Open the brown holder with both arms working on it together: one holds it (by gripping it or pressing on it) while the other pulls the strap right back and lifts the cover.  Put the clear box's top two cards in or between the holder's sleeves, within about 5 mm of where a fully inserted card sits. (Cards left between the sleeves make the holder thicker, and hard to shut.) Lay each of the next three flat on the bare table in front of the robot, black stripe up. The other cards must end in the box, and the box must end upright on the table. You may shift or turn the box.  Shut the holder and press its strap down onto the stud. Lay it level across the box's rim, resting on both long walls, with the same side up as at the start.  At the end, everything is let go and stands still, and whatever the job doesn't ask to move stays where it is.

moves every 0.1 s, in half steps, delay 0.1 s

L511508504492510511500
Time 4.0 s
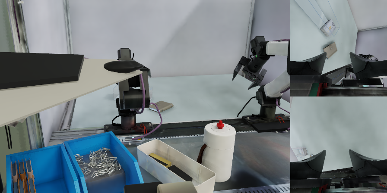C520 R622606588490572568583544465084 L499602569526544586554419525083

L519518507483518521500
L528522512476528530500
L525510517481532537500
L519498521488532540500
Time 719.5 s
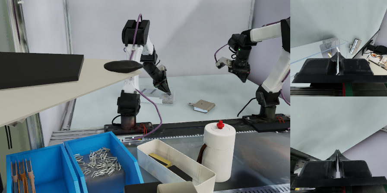C520 R625606592498592539521462590000 L535625597564576515577439480000

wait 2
L503502495502502512500
L507500493506502525500
L511500492508502539500
L515496492511502545500
L508494501511498549500
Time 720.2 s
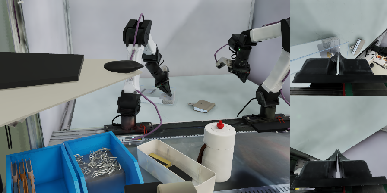C520 R625606592498592539521462590000 L536626595555582515583448477000

L501496508513496549500
L494498511510494539500
L489504510508494529500
L487506508503494518500
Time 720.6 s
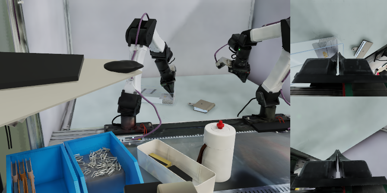C520 R625606592498592539521462590000 L538627595539590520591467474000

L491506507502496512500
L495502505499498506500
L499502504
hold
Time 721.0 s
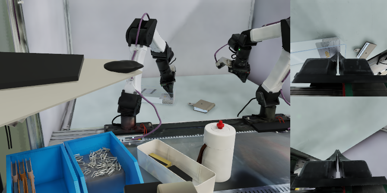C520 R625606592498592539521462590000 L537627596534591522592472475000

hold
L498502502499500504500
hold
L499502504499500506500
L498506502
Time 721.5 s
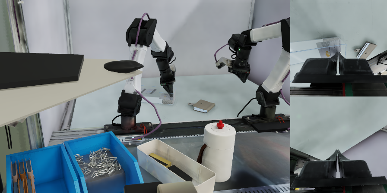C520 R625606592498592539521462590000 L537627596533592523593473475000

L498508498
L497510494
L497506496
L500504498
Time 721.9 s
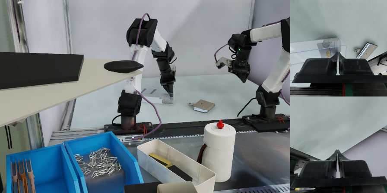C520 R625606592498592539521462590000 L537627596531592522593474475000

L500504498
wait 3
L500502498503500504500
L500504498505500507500
L500504498505500505500
